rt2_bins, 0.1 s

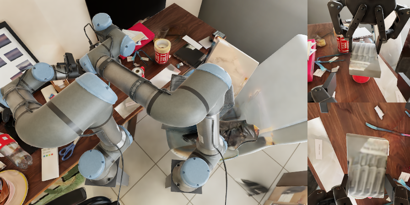R 532 201 242, 10 0 -99, 86 50 9, 56. L 484 284 254, 47 -80 -37, -86 -50 0, 87. Camera -95 -39 1032, 46 2 -89, 7 -100 2

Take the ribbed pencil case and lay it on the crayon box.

0 128 128 128 128 128 128 209 128 128 128 129 128 128 2
